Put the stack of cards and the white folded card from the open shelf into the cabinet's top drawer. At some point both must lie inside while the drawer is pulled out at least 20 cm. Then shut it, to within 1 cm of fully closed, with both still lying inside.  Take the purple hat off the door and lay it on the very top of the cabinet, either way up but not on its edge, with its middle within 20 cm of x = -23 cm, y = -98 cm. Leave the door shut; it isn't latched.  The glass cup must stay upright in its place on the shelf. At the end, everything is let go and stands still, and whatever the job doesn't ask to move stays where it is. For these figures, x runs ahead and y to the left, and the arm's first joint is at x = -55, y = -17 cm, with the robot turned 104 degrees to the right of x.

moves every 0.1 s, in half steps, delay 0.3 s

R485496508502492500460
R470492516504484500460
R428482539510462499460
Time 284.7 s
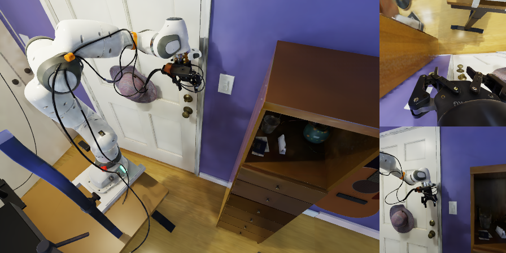C550 R500668451516598488412519543087e398583383

R390472556516444500467
R356462570522428497477
R338456573526420497486
R330458572528416497495
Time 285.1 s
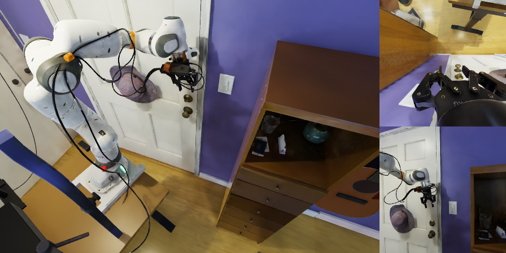C550 R496667455516598491408518534060e396583381

R330460572528414495500
R332468573525414493500
R336472577521414491500
R339480583517416488500
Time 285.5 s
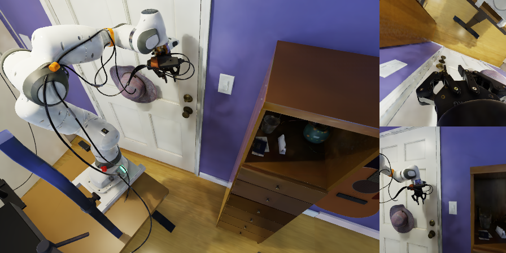C550 R473661468516598507401516498042e389585369

R341484586512418484500
R346488590510420481500
R348492593507422479500
R355494595505424477500
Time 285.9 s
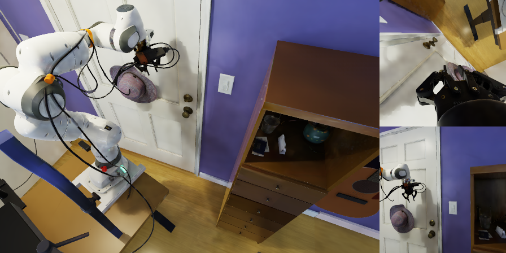C550 R445656483513596524414523454042e389589358

R361498596503428477500
R384500587501438480500
R403498579500446480500
R437494562500460484500
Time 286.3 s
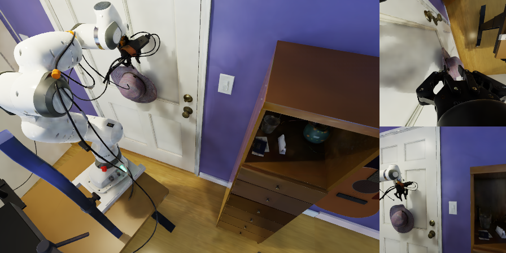C550 R422654496513594531441533426042e392589358

R460492549501470488500
R484492534501482492500
R497492523501490494500
R502492516501494494500
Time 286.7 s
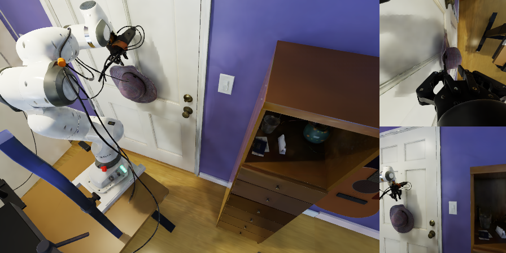C550 R408655505512593534462536415042e394587362

R502492514501496496500
R501492512501496496500
R501492512501496496500
R501494510
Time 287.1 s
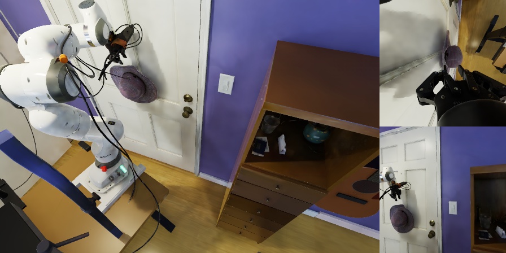C550 R407655506512593534465536414042e394586365

R501496506
R500500504
hold
hold
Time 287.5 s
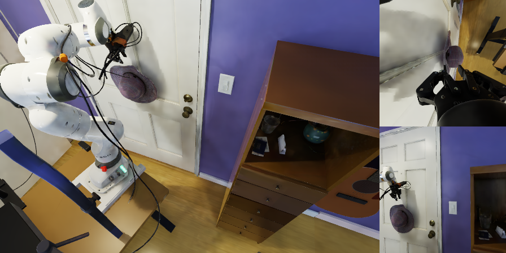C550 R407654507513593534466537413042e394586365

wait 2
R506510503502500500500
R513520506506500497500
R528548515511500495500
R541576519515500494500
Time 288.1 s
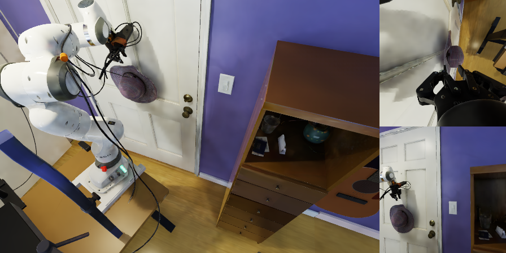C550 R407654508513593535467537413042e394586366

R549596522515502494500
R549604522516502496500
R541594523510504499500
R533584522506504499500
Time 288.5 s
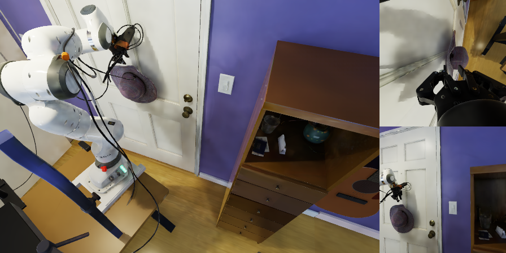C550 R410660512515590540469543415042e394585368

R523564519504506501500
R516552518502506502500
R513538510502506502500
R511526507502506502500
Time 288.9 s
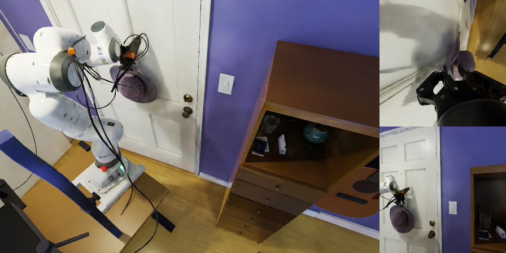C550 R416674517517588545471548417042e395584376

R508514501502506502500
R508508497502506502500
R507504493500506502500
R507502493500506502500
